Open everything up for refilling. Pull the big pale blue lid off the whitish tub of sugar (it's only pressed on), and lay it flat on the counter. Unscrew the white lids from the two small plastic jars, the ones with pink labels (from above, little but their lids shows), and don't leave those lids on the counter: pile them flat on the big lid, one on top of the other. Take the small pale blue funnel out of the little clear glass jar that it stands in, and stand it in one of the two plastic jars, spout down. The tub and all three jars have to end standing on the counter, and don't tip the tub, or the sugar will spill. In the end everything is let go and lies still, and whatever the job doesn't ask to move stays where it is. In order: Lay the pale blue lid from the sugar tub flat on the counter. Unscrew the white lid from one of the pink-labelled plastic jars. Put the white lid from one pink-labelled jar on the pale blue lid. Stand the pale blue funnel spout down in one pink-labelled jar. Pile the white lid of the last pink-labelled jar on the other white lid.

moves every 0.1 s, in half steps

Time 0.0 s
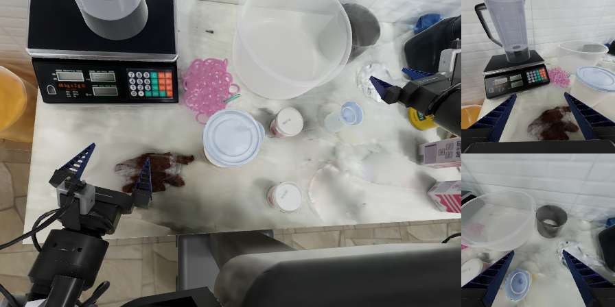C576 R626630330474558577595501532104e660603216 L472632273523528593597499477104e458568157

R490500493496504500500 L508500494500504500500
R481500487494506502500 L518502491500508500500
R451500475486510503491 L541506478500516500500
R436502463478518503491 L558508467502524500500
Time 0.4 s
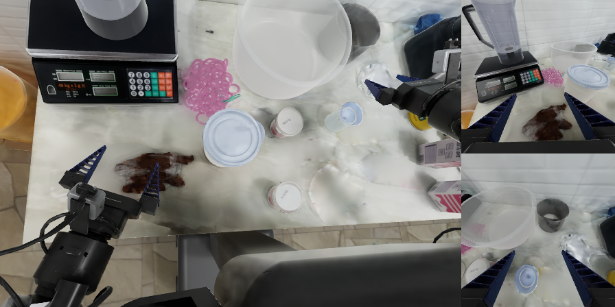C576 R621631325480565574597505522098e657605221 L479632271531527591595499468104e456566158

R406496451474522505484 L579514452502532498500
R391498438468528506488 L593516445500538498500
R381496436466528506482 L601516439500542498500
R381496436466528504488 L605514437502544498500
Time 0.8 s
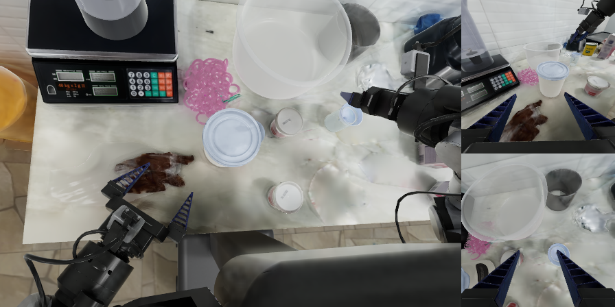C576 R599632312491581558599513497077e647607243 L499635259557525578581499441104e450564163

R381496436466528504483e503360680 L607516441502542498500
R390502426460534500488e477326683 L609516444502542498500
R386504420456540500482e425344666 L611520452502542496500
R384504418454546498488e387380636 L612528460502540496500
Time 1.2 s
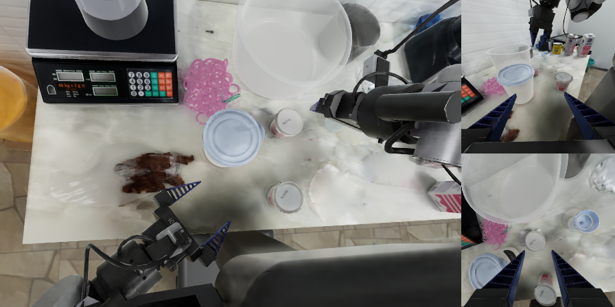C576 R577632298496593536595515472055e641586270 L523639248579523557559499419104e444570172

R382506420456544498486e367426597 L611540476502536496500
R384508428462534500490e371470557 L611548486504534496500
R399514441470526502490 L598550499504528496500
R411520447474524503495 L586552506502522496500
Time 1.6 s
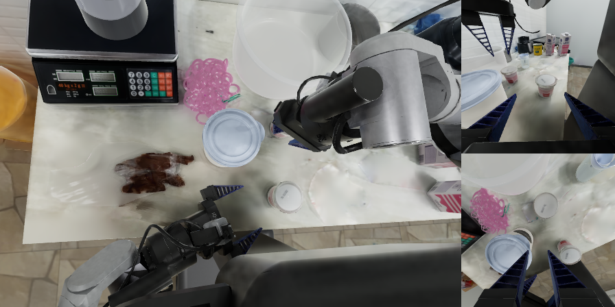C576 R553635283500599510584505447040e618579282 L545648245590519539540500408104e442589185

R428520456480518501500 L566544507502516498500
R444518465486512501500e455480510 L552538509500512498500
R463512478492508502500e477466513 L534528506500508498500
R482508493496504498500 L520518503502506500500
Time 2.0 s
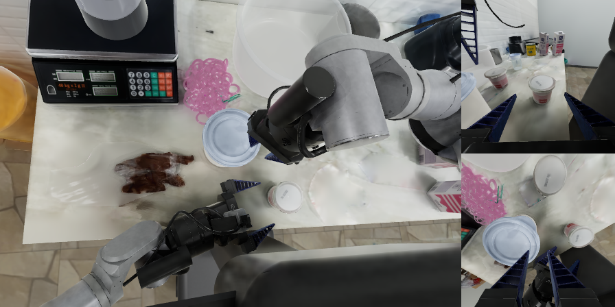C576 R543638277500600501580501440039e609578284 L555654247593517532532500405104e445599194

R492504496 L508510500
R496502498e498490502 L500504500
Re502490502
hold
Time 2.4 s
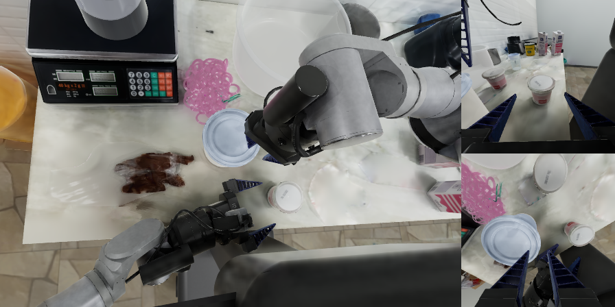C576 R542638276500600500580500439039e607577284 L555655247594517531531500405104e446600195

hold
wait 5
R500504500
R498510500
R498514500
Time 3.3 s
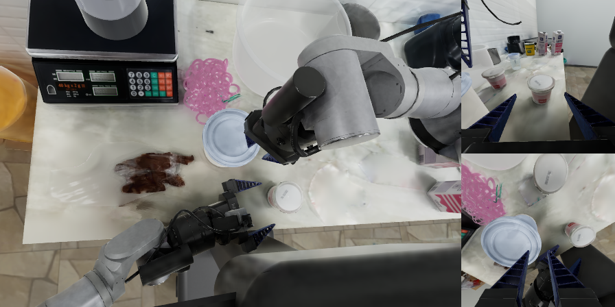C576 R542639277500600500579500439039e608576284 L555655247594517531531500405104e446600195

R500514496e506470508
R500514496e507462510
R502510504
R500510500
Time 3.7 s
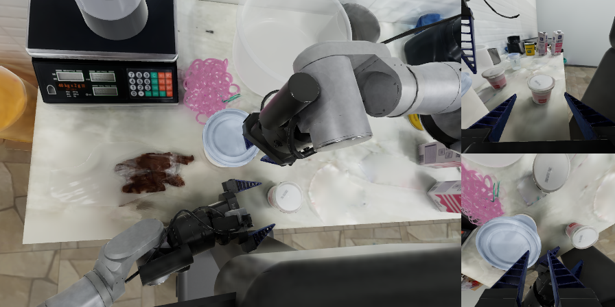C576 R542642276500600500579500439039e608572285 L555655247594517531531500405104e446600195

R500510500
R500510498e502488502
R500510496e502484504
R502510502
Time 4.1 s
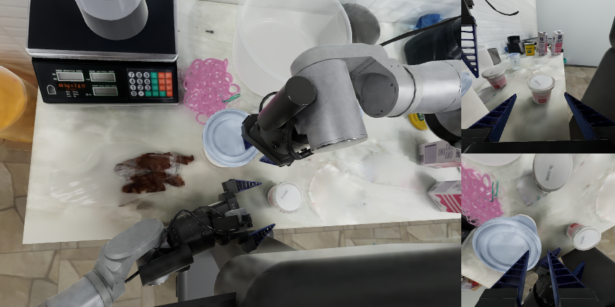C576 R542644276500600500579500439039e608571285 L555655247594517531531500405104e446600195

R500510500
R500500500
hold
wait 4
R500500500500500500461
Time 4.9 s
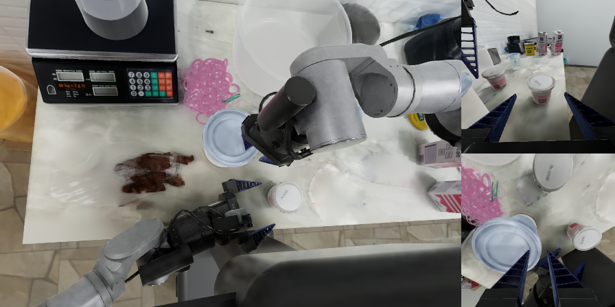C576 R542644276500600500579500439031e608571285 L555655247594517531531500405104e446600195

R500500500500500500461
R500500500500500500476
R500500500500500500482
R500500500500500500482
R500500500500500500482
R500496500
R500492500
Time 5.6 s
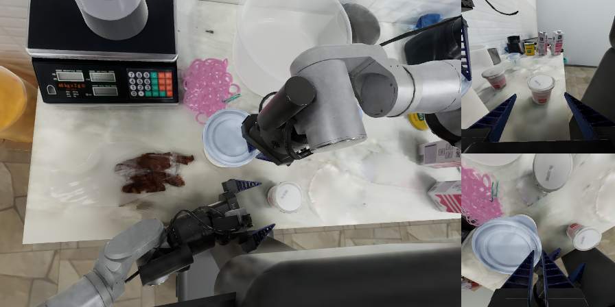C576 R542644276501600500579499439018e608570285 L555655247594517531531500405104e446600195

R500484500
R498480500e500476504
R496472500e500470504
R498466502
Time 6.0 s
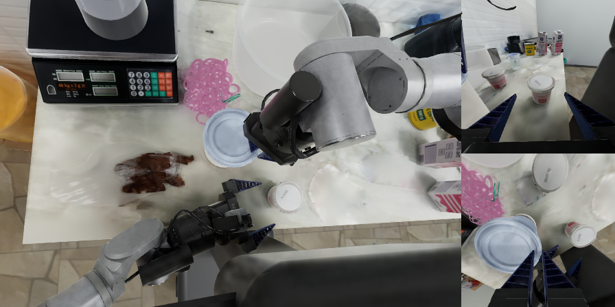C576 R542639276501600499579499439018e608567286 L555655247594517531531500405104e446600195

R498478502
R498492502
R498498500
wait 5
R508494500 L506508502
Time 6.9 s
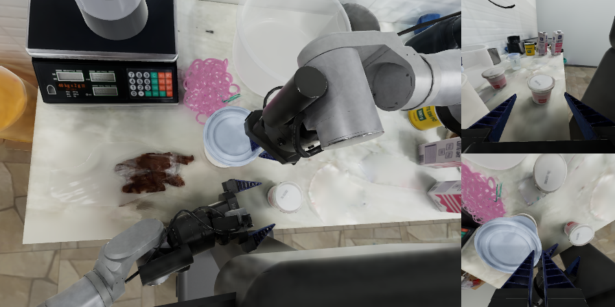C576 R542638276501600500579499439018e608565286 L555655247594517531531500405104e446600195

R518490501 L512516503
R544490500 L528530505
R566492497 L540544510
R594496495 L547544514
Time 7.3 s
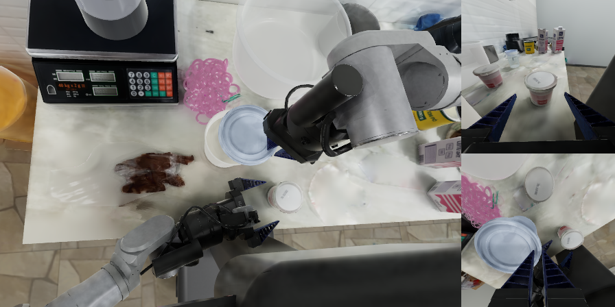C576 R550636277500600500579500439018e617564286 L560661248594517531531500405104e451606196

R611500492 L551540515
R619504490 L549534515500500500494
R621502490 L547528516500500500494
R623502492 L533520512500500500495
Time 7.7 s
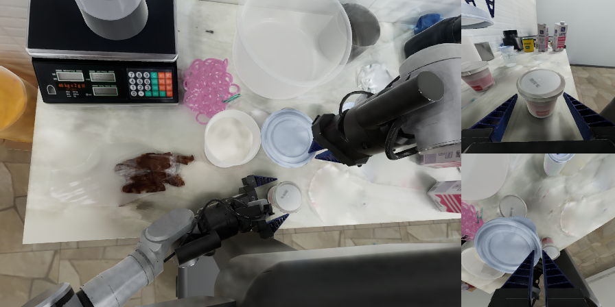C576 R578635276500600500579500439018e644560275 L571669252594517531531500405098e460615200

R623502492 L522512507
R621502490 L510506503500500502460
R621502490 L504502502500500500460
R623504492 L502496500500500500460
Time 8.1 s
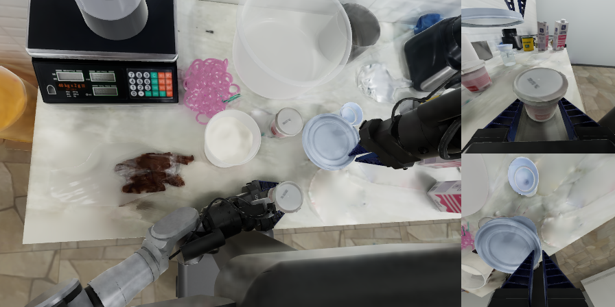C576 R604636275500600500580500440018e665552256 L573670252593518531531500405067e462616201

R625504492 L502496502500500500460
R625502492 L502496502500500500460
R624502494 L502496500500500498460
R623514492 L502496500
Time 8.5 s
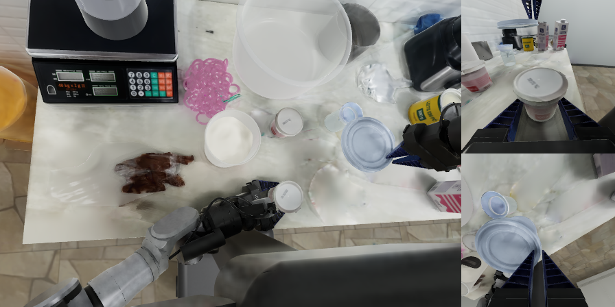C576 R629636274500600501580501441018e672540235 L573670252593517531531500405067e462616201

R621526490
R605556489 L506494504
R591580491 L512486507
R569598488 L531474518
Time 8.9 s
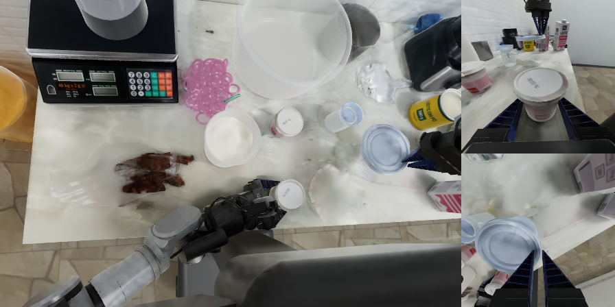C576 R649649274500600501580501440018e673538230 L574669253593518531532500405067e463617203

R555608491 L545470526
R537600490 L568476540502498498490
R527586489 L584488546502496498490
R514566493 L590496551500494500490
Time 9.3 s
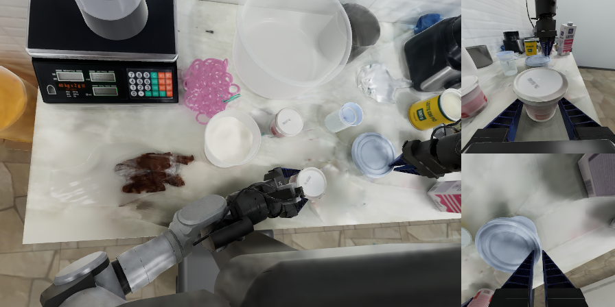C576 R656668274500600501580500439018e674548235 L589665262592517534534500406067e471622211

R506552492e504546504 L589502555
R502536494e504536498 L580500548500496500490
R500524494 L566504541
R502516498 L548512531500496500490
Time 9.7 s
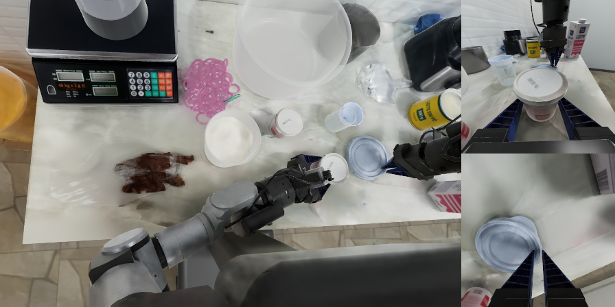C576 R656674273500600500579500439018e675554236 L605665272591517537537500407067e484626219

R502512498 L537514524
R502508496 L519520513
R502504494 L508520508
R502504494 L502518504
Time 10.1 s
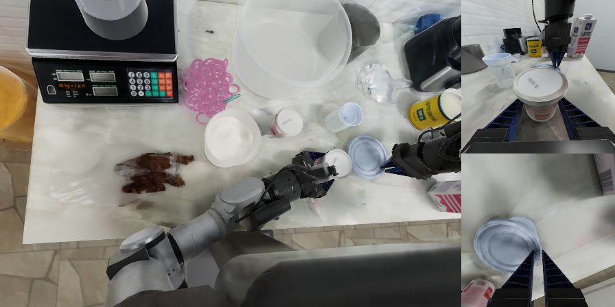C576 R656675274500600500579500439018e675555236 L609669274591517537538500408067e491627220

R502504494 L500514500
R502502494498500500515 L500508500
R500502492498500500515
R500502494498500500512
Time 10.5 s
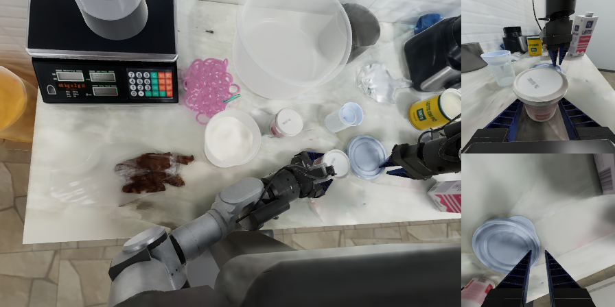C576 R657675273500600500579500439030e675555236 L609670274591517538538500408067e492627219

hold
hold
hold
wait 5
R500490500
